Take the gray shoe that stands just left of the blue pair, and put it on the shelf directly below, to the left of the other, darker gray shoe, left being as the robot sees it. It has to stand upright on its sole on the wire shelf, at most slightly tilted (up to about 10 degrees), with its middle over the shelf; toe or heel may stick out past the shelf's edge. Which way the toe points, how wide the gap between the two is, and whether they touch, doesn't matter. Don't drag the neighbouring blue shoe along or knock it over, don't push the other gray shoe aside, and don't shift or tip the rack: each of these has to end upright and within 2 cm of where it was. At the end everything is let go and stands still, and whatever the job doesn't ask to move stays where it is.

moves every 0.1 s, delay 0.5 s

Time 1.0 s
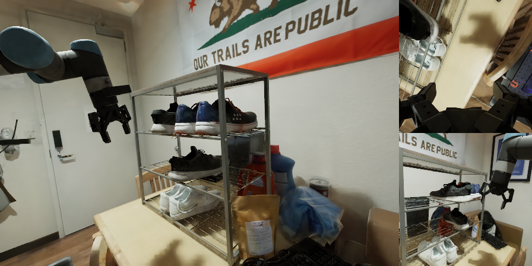C507 R430514407518597515460521411085

R510476522508509500500
R505487513505505500500
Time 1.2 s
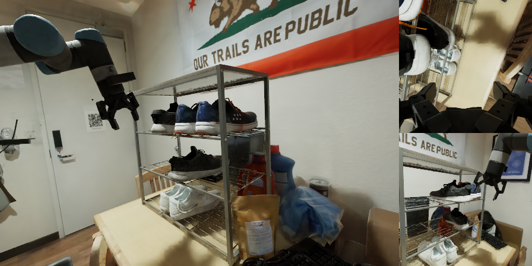C507 R435504415523595520450530419085

R503494507502503500500
R501498504
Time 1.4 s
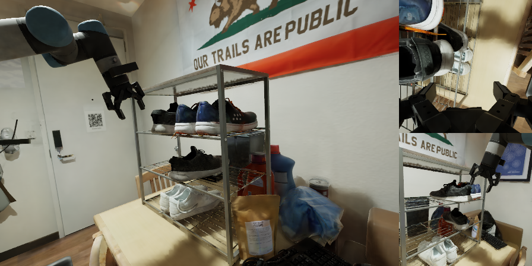C507 R439495422527593525442536427085

R500500502
hold
